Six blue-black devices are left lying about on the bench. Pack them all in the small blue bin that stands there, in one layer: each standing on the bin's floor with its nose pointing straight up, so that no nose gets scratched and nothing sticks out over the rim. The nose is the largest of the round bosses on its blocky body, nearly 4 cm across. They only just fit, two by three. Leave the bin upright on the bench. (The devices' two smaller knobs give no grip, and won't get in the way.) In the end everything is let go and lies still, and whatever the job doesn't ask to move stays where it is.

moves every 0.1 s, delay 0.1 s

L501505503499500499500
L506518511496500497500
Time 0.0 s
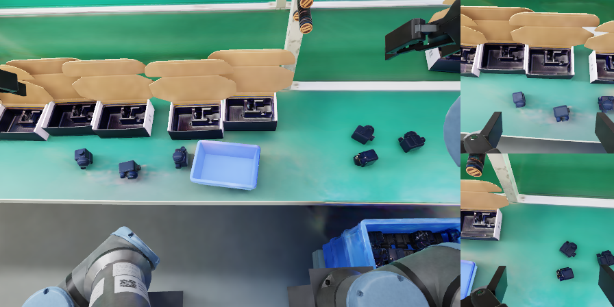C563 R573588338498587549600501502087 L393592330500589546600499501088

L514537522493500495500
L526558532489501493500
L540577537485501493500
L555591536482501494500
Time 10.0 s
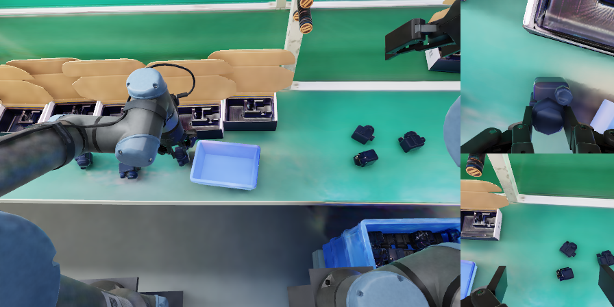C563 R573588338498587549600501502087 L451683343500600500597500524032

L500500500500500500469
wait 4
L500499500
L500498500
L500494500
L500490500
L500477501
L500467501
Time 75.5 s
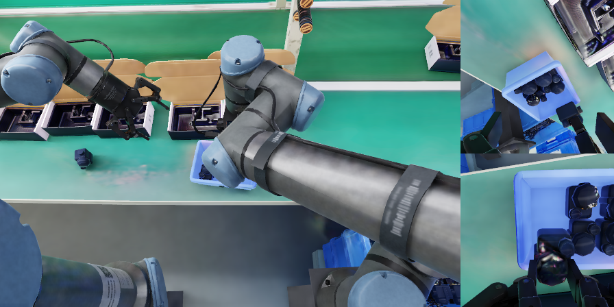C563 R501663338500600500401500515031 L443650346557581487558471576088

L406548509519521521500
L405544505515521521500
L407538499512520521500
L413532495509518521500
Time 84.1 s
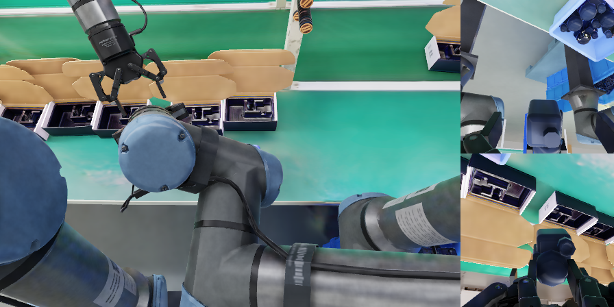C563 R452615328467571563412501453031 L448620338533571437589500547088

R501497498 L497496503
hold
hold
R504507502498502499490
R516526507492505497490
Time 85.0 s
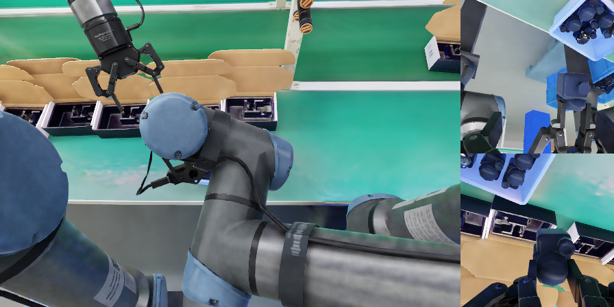C563 R466632331481585548405498468031 L447619339533571437589500546088

R578576488464530494490
R569562481467529495490
R555545480473525497490
R534527485482516498490
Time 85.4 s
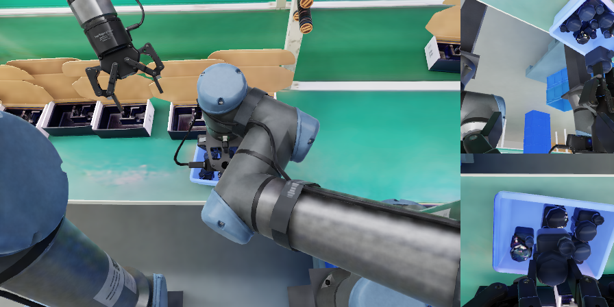C563 R493658327498599511400498504031 L447619339533571437589500546088

R516512491492508499490
R504504497498502499490
R501501499
hold
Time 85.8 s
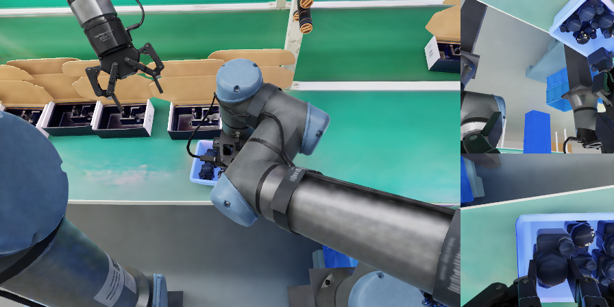C563 R499663324500600500401500515031 L447619339533571437589500546088

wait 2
R500505499
R500510499
R500514499
R500514500
R500513500
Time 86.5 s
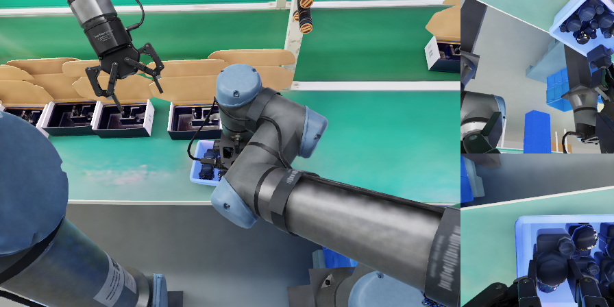C563 R499666324500600500401500515031 L447619339533571438589500546088

R500513500
R500513499
R501513500
R501513500
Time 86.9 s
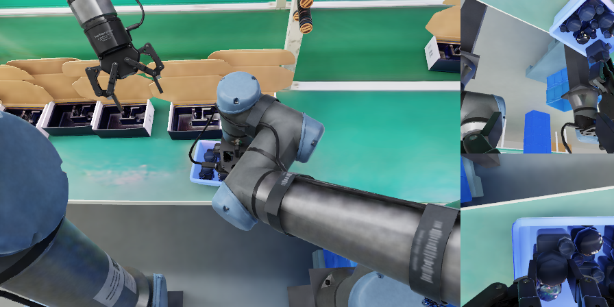C563 R499670324500600500401500515031 L447619339533571438589500546088

R501514501
R501514501
R501513501
R501513500
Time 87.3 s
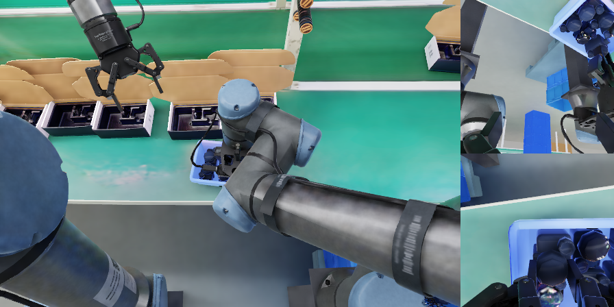C563 R499675324500600500401500515031 L447619339533571438589500546088

R501513500
R501512501
R501510501
R501506500
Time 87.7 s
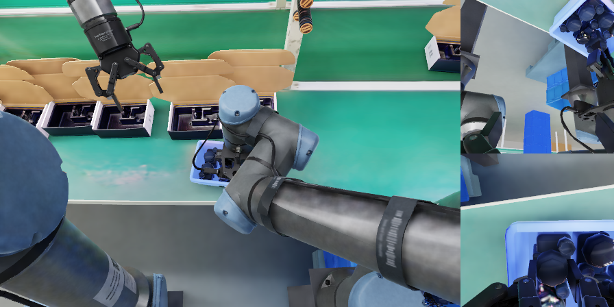C563 R499679325500600500401500515031 L447619339533571438589500546088

R501504500
hold
hold
R500500499500500500514
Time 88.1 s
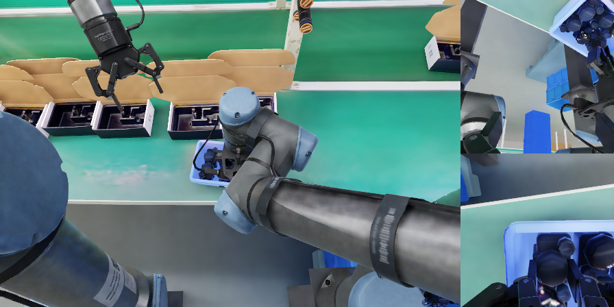C563 R499680325500600500401500515031 L447619339533571438589500546088

R500500499500500500507
R500495500500500500507
R500489500
R500473500
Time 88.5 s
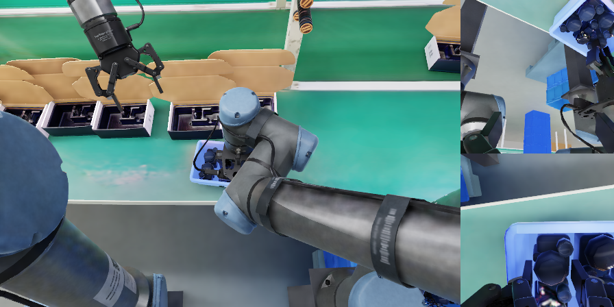C563 R499679324500600500401500515039 L447619339533571438589500546088

R500461500
R499451500
R499450500
R499458500500500500537
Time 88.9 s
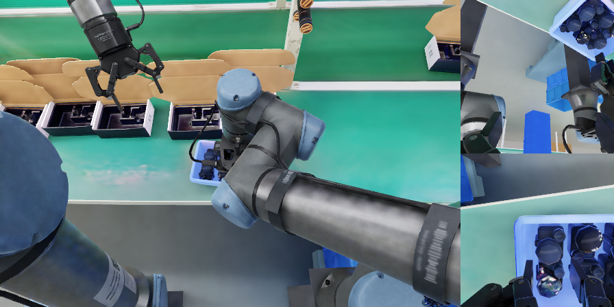C563 R499666324501600500401501515038 L447619339533571438589500546088

R499466500500500500537
R499483500500500500536
R499491500500500501522
R500500500500500500510
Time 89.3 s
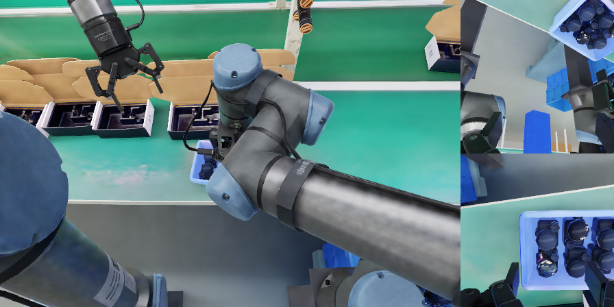C563 R499655325501600500401501515071 L447619339533571438589500546088

hold
hold
hold
hold
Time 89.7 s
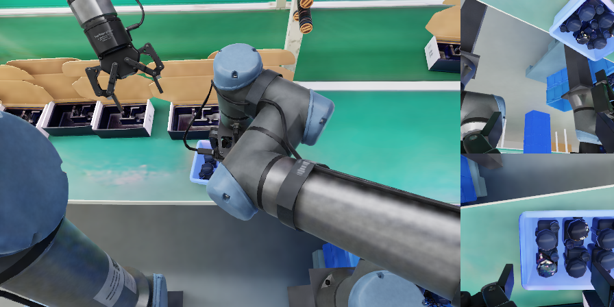C563 R499655325500600500401500515075 L447619339533571438589500546088

hold
hold
hold
hold
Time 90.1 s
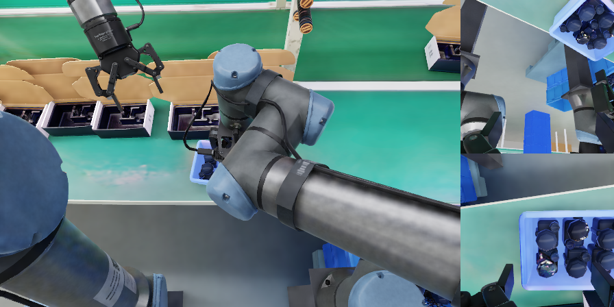C563 R499655325501600500401501515075 L447619339533571438589500546088

hold
hold
hold
hold
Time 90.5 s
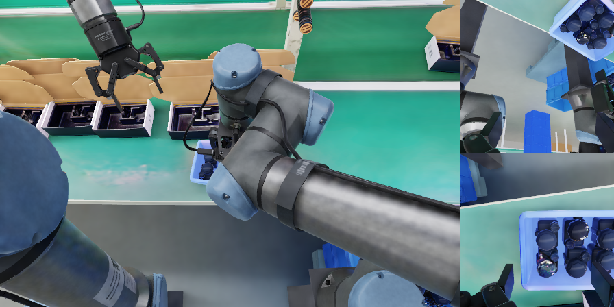C563 R499655325501600500401501515075 L447619339533571438589500546088

done
